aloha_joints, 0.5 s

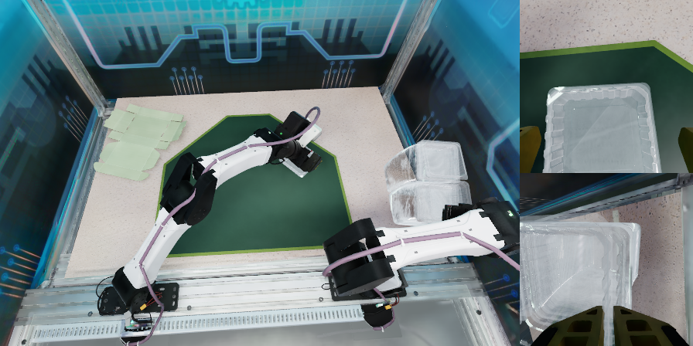R joints -84 52 54 -72 -31 23, 106 -469 188, 54 -23 -81, -81 10 -58, 5. L joints -49 140 121 -28 1 1, 410 -179 76, 42 -51 -75, -78 -63 -1, 92. Camera -136 -6 824, 53 -3 -85, -6 -100 0
[-0.863, 2.451, 2.105, -0.496, 0.015, 0.019, 0.99, -1.459, 0.913, 0.942, -1.250, -0.540, 0.402, 0.05]

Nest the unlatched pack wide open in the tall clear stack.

[-0.851, 2.485, 2.128, -0.501, 0.015, 0.019, 1.00, -1.359, 0.921, 0.893, -1.179, -0.461, 0.514, 0.00]
